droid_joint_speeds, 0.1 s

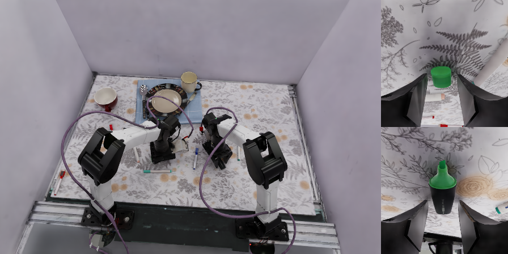R joints 31 116 80 -59 -1 0, 266 -141 13, -8 -5 -100, 52 -85 0, 42. L joints -34 109 71 -53 0 40, 266 149 17, -1 0 -100, -96 -27 1, 42. Camera -132 -20 943, 53 2 -85, 7 -100 1

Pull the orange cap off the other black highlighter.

[-0.16, -0.20, 0.38, -0.55, -0.02, 0.55, 0.53, 0.18, -0.47, 0.25, -0.34, 0.61, 0.32, 0.53]
